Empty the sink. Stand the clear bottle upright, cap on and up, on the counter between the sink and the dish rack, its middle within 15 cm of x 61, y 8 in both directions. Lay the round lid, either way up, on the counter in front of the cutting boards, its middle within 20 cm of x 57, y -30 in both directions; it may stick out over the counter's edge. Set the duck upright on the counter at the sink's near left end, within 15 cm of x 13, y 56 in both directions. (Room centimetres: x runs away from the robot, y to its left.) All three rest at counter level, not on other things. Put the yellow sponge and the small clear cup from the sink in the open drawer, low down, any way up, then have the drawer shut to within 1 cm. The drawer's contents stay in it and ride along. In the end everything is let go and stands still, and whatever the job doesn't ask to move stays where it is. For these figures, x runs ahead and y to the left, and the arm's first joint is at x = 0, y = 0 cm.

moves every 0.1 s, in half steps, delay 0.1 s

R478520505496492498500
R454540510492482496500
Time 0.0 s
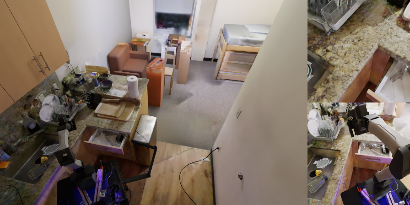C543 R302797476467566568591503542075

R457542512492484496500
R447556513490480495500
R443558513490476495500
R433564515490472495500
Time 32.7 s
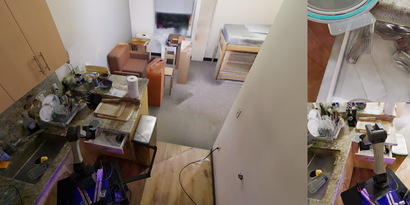C543 R326879505501581559600497502052

R571514556524522507490
R569516561526522505490
R569518563526522505490
R559524561526518505490
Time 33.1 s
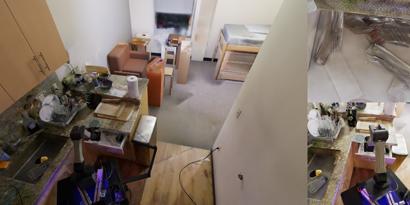C543 R339887505509581558599497489052

R547524562526514505490
R533516566528510505490
R525516559524508503490
R519502563526506503490
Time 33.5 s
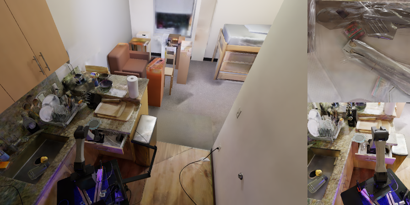C543 R347895504514581558598497481052

R511496564524504503490
R507494562524502503490
R503494560524502503490
R503496556522500503490
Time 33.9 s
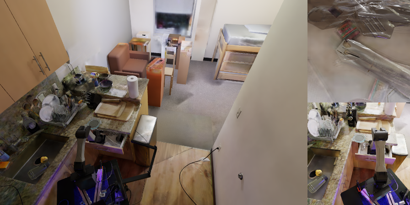C543 R348899506515580559598497479052

R503496552520500503490
R502500548518500503490
R500502544518498503490
R500500542516498501490
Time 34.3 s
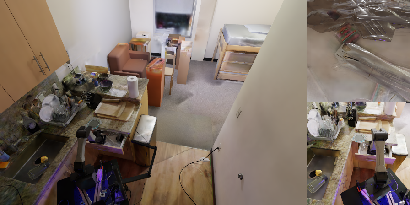C543 R348901507515578561598498478052

R500496538514498501490
R500494536512498501490
R500492534512498501490
R500492536512498501490
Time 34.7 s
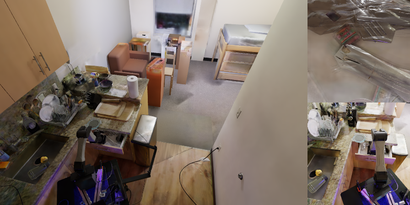C543 R349902508515577561597498478052

R500492536512498501490
R500490532512498501490
R500484530512498501490
R499482528512498501490
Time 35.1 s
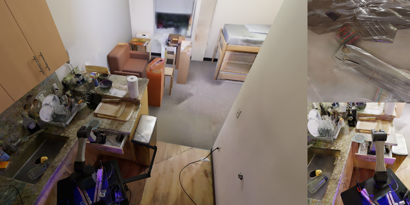C543 R349903509515577562598498478052

R499484524510498501490
R499488516508498502490
R500494506
hold
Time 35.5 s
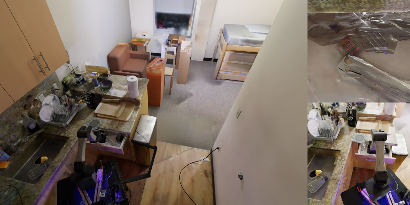C543 R349901512515574566598500478052

hold
R500500496
R500500496
R500500496
R500500496
R500500496
R500500496
R500500496
R500500496
R500500496498500500518
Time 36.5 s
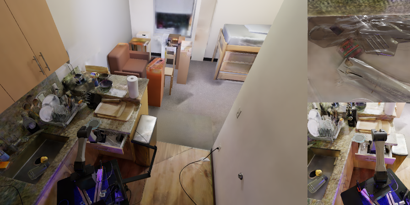C543 R349901513515574566598500479052

R500500498498500500518
R500500498498500500514
hold
hold
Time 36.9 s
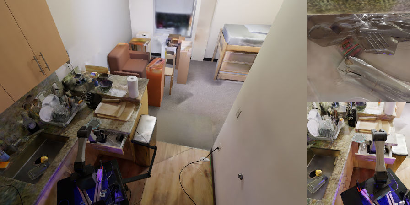C543 R349901512515574566598500479068

hold
hold
R498478494
R495458488
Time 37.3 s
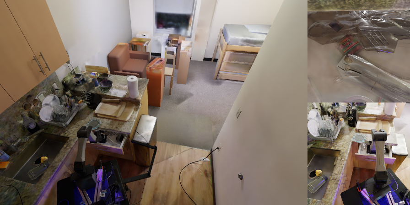C543 R349901512514575565598500479068

R487426477
R479404475
R459406472504494500500
R440422467502492500500
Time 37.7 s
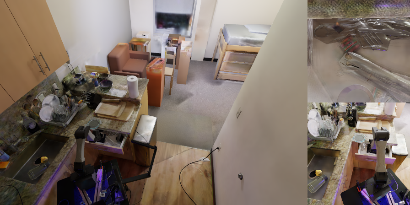C543 R348890507514575565598500479068

R424448462498488500500
R422466454494490500500
R428472454494492500500
R430474456496494500500
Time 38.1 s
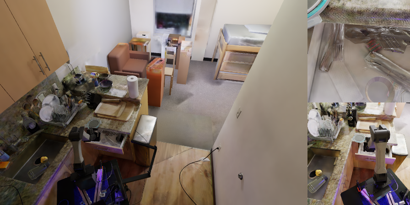C543 R336880503508574567599500489068

R428472460498494500500
R426474462500494500500
R426476462500494500500
R428478460498494500500
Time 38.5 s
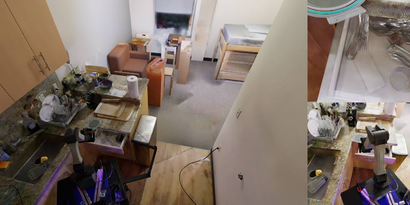C543 R323875497502574567600500497068

R428480460498494500500
R428480458500492500500
R428482458500492500500
R430484456500492500500
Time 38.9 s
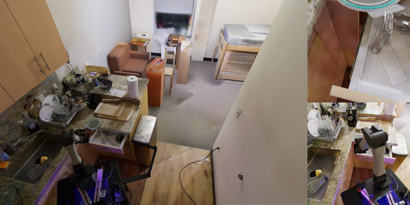C543 R309871491496574567600500506068

R430486458500494500500
R430486458500494500500
R430486458500494498500
R428486460500494498500
